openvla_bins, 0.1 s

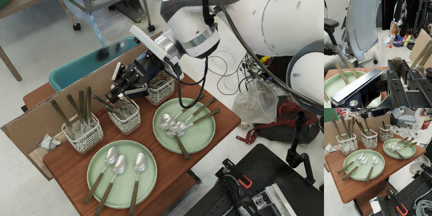R -137 -30 752, -74 66 -13, -64 -63 44, 15. Camera 822, 0 -55 -84

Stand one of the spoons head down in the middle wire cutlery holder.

128 129 130 128 128 128 0
